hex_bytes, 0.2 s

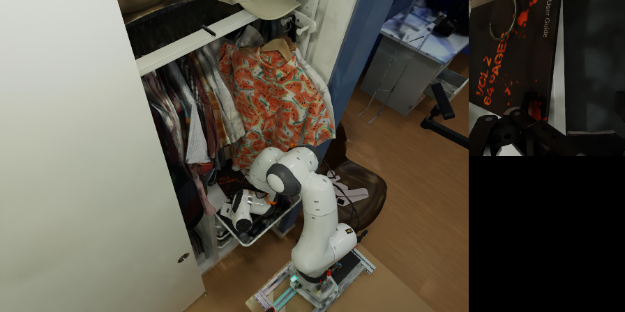R 8 1442 745, -10 69 72, 49 66 -57, 86. Camera 1409, 0 81 58, 100 0 0

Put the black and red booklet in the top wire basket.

7FB83F7BC7FD82D803098
